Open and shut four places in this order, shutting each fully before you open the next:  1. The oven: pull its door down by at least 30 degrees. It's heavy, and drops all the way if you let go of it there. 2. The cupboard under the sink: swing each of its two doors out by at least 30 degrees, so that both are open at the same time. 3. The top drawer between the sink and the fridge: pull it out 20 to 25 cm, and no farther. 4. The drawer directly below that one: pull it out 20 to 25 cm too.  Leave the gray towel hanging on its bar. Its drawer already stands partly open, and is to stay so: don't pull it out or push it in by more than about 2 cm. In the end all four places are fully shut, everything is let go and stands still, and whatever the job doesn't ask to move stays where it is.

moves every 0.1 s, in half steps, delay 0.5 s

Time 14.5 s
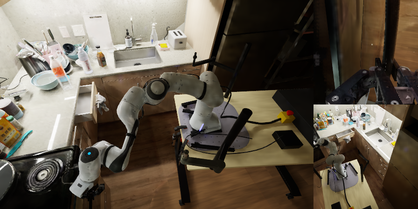C546 R411735306480595477592526530019e496642410

R475486503502500506490
R481488504504500505490
R488490504
R488490504
R488490504
R488490504
R488490504
R487494502
R500500500500500500490
hold
R501500502
R504500502
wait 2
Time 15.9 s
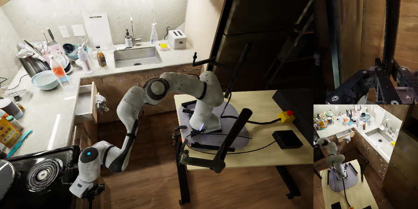C546 R411735306480595477592526530019e496641410

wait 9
R504498502500500500529
R504496502500500500529
R517478513500500497529
R534464520503500493521
R544444523503500493511
R549428526504500495500
R541424557513504498500
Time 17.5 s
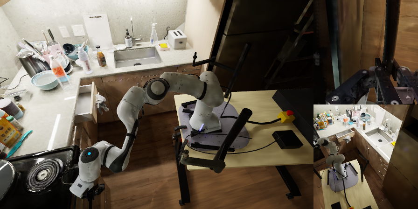C546 R411734306479595477591527530024e496641410

R533428587526508501500
R521452628534514503500
R510472656538516505500
R503498671538516505500
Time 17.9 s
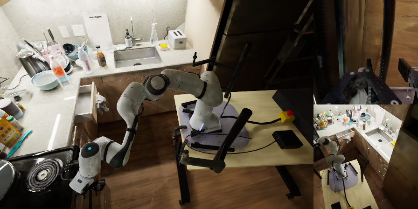C546 R412728308479595476591528530049e496636415

R499518676537516503500
R500530673534514503500
R502534666531514502500
R503534661530512500500
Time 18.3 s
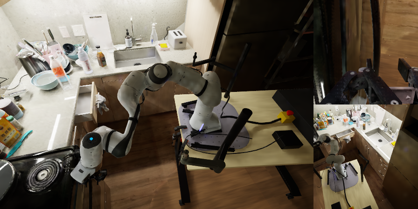C546 R414717321476596486592527529049e497624423

R504534655528512502500
R505532652527510500500
R507532649527510500500
R508532647527508500500
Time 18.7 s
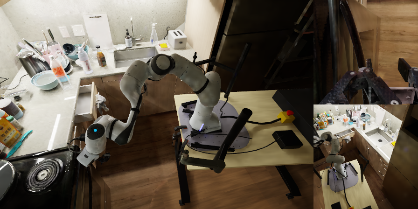C546 R412720349474596505593524526049e500616432

R508534647526508501500
R510534646526508501500
R510534643524508500500
R511534641524506500500
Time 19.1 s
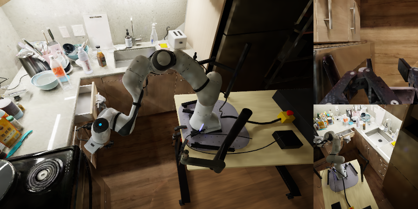C546 R411727376474594520595522523049e503612440

R510534636523506501500
R512536635523504501500e506510528
R510538633522504499500e504514529
R512540635522504499500
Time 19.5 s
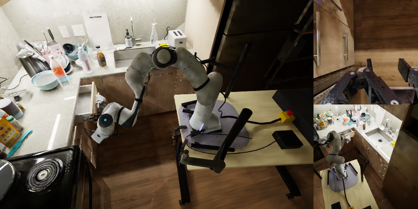C546 R412734403475591533596519521049e505610446

R509544635522504499500
R508546633522504499500
R504548631522504499500
R504550631520502500500
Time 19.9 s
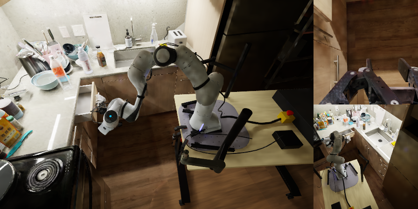C546 R414740426477586544597516519049e507610451

R500550633520502500500
R502550635520502500500
R502552635520500500500
R504552635520500500500
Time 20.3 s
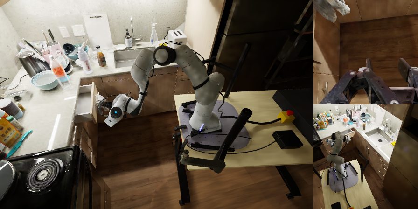C546 R418746456479579557597513518049e509611457

R506552634520498500500
R509550635518498501500
R509548635518498501500
R510548636520496503500
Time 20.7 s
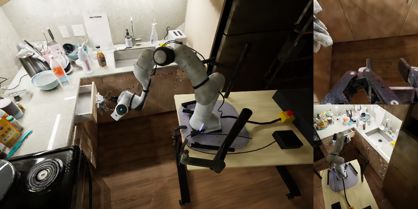C546 R424751483480571567598510518049e510614462

R510548636520496503500
R510548636521494502500
R511548638521494502500
R511546638521494502500
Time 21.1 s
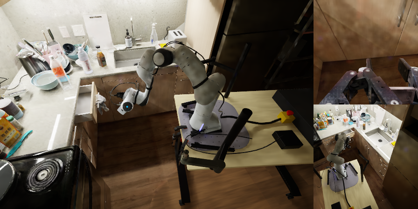C546 R431755509482562576598507518049e511618468

R511546638521494502500
R508542633522494504500
R504540628522492504500
R493538606521492502500
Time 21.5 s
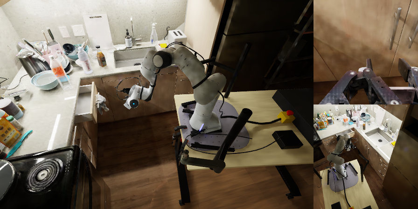C546 R439757535481551584598505519049e513624474

R485536588520492503500
R476532549513494501500
R474528519507496500500
R466524495
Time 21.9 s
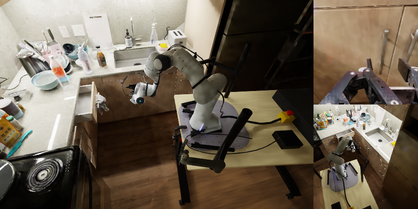C546 R448759560480540590598502520049e516631479

R461522484
R461520481
R461520481
R461522481
